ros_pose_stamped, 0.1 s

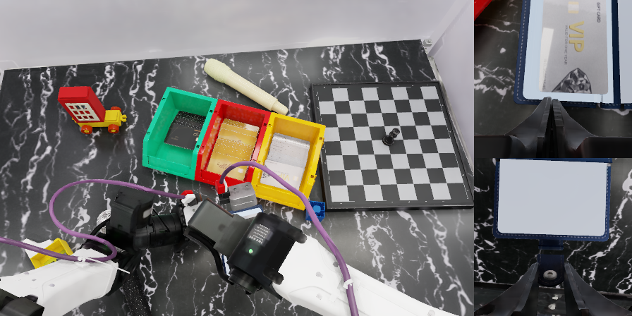R 206 -36 97, 20 1 -98, 19 -98 3, 20. L 303 35 21, 18 -89 -43, -98 -20 1, 0. Camera 133 -8 753, 40 -2 -91, -7 -100 -1
right_pose: {position: {x: 0.2062, y: -0.0356, z: 0.0969}, orientation: {x: 0.990, y: 0.096, z: 0.103, w: 0.004}}
right_gripper: {position: 0.0198}
left_pose: {position: {x: 0.3034, y: 0.0347, z: 0.0208}, orientation: {x: 0.656, y: -0.532, z: 0.412, w: 0.343}}
left_gripper: {position: 0.0000}

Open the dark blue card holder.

right_pose: {position: {x: 0.2055, y: -0.0323, z: 0.0958}, orientation: {x: 0.990, y: 0.100, z: 0.097, w: -0.004}}
right_gripper: {position: 0.0079}
left_pose: {position: {x: 0.3034, y: 0.0350, z: 0.0208}, orientation: {x: 0.656, y: -0.531, z: 0.411, w: 0.343}}
